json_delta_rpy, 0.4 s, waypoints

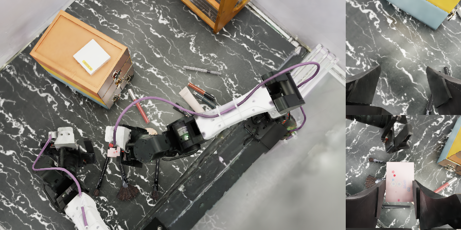R 238 128 187, 64 55 -53, 65 -76 0, 51. L 370 222 89, 63 -56 -54, -67 -75 0, 89. Camera 46 119 1264, 14 -15 -98, -71 -70 0

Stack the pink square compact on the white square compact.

{"right": {"position": {"x": 135.2, "y": -63.0, "z": 96.7}, "rotation": {"roll": -2.3, "pitch": 0.7, "yaw": -13.8}, "grip": 0.43}, "left": {"position": {"x": -0.1, "y": 0.0, "z": -0.1}, "rotation": {"roll": 0.0, "pitch": 0.1, "yaw": 0.0}, "grip": 1.00}}
